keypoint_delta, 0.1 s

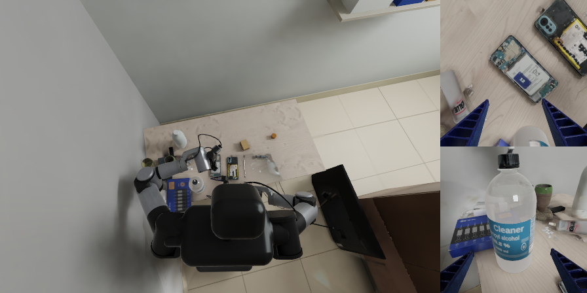R -48 1167 146, -97 15 20, 20 2 98, 103. L -49 1163 302, 16 96 22, 74 3 -68, 74. Camera 1279, 1 94 33, 100 -1 0

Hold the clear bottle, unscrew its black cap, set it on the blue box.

R498501501500502494500498503 L492482491489500480517502494
